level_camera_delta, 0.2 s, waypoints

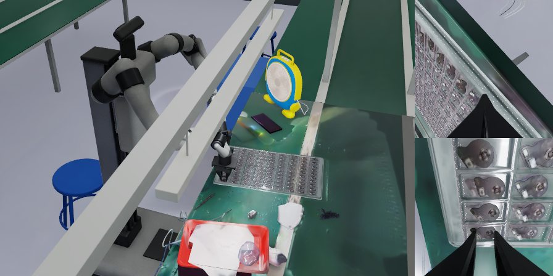R 73 1263 1537, -1 100 -1, 97 1 -23, 20. L 86 1264 1741, 20 77 -61, -23 64 73, 0. Camera 1285, 0 56 83, 100 0 0

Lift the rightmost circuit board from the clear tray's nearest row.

R498501500501501500499 L499502499501499500500
